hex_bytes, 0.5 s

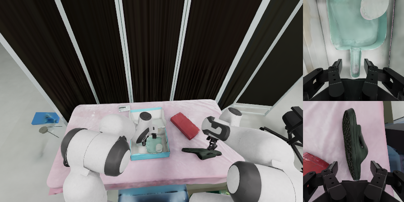R 381 913 436, -14 99 -6, -24 -10 -97, 68. L -55 1007 503, -7 100 3, 2 4 -100, 47. Camera 1090, 0 75 67, 100 0 0

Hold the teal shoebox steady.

5786A97C46545B6B6133D7FD84465A800800800741
